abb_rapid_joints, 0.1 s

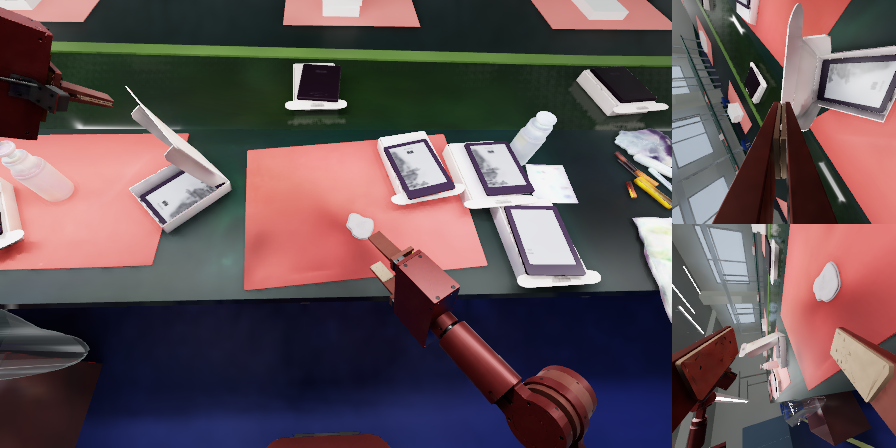R joints 131 -94 -102 -109 25 41 62, 597 -93 107, 83 48 -28, -24 -14 -96, 74. L joints -66 40 33 -81 48 -40 -56, 791 333 265, 50 -51 -70, -50 50 -71, 0. Base. Head 0 60. Camera 402 -2 560, 50 -4 -87, -3 -100 3
T_ROB_R: MoveAbsJ [131.2,-93.6,-102.0,-108.8,25.0,41.4,62.2], vmax, fine, tool0;
T_ROB_R: g_MoveTo 74.0;
T_ROB_L: MoveAbsJ [-66.1,39.8,33.1,-80.7,47.9,-39.7,-56.5], vmax, fine, tool0;
T_ROB_L: g_MoveTo 0.0;
Set_base [0.0,0.0,0.0];
Set_head [0.0,60.2];

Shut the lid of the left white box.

T_ROB_L: MoveAbsJ [-65.7,41.8,33.1,-78.9,47.0,-39.8,-56.4], vmax, fine, tool0;
Set_head [0.0,60.0];
